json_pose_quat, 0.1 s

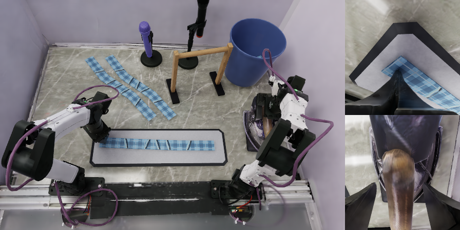R 284 -439 97, 40 0 -92, -4 -100 -1, 76. L 186 235 25, 10 13 -99, 69 -72 -2, 0. Camera -217 -6 980, 49 -4 -87, 1 -100 6
{"right": {"position": [0.284, -0.439, 0.097], "rotation": [0.002, -0.978, 0.020, -0.206], "gripper": 0.076}, "left": {"position": [0.186, 0.235, 0.025], "rotation": [0.039, -0.925, -0.372, -0.072], "gripper": 0.000}}

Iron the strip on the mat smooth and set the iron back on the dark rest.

{"right": {"position": [0.285, -0.439, 0.099], "rotation": [0.001, -0.978, 0.018, -0.209]}, "left": {"position": [0.187, 0.236, 0.018], "rotation": [0.034, -0.925, -0.372, -0.076]}}
